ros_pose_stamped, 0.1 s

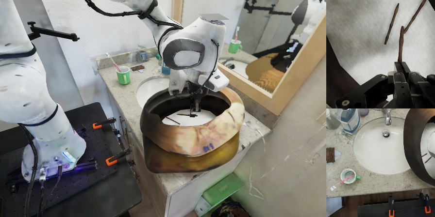R 481 -179 103, 0 -1 -100, 59 81 -1, 5. Camera 128 -498 565, 40 60 -69, 85 -52 3
pose: {position: {x: 0.4809, y: -0.1787, z: 0.1025}, orientation: {x: 0.311, y: 0.950, z: -0.006, w: 0.000}}
gripper: {position: 0.0047}

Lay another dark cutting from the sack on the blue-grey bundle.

pose: {position: {x: 0.4743, y: -0.1752, z: 0.1363}, orientation: {x: 0.220, y: 0.976, z: 0.000, w: -0.001}}
gripper: {position: 0.0000}
